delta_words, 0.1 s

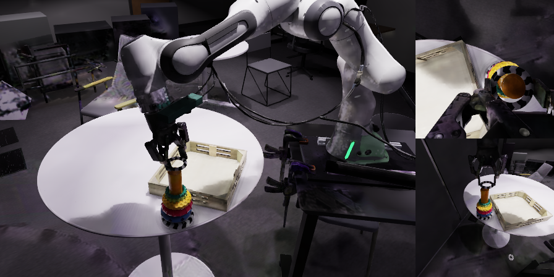R -89 523 715, 28 94 -17, -60 3 -80, 61. Camera 741, 0 53 85, 100 0 0

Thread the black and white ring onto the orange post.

R left 8 down 3 near 8 tipnear 2 cw 1 tipleft 1 close 18
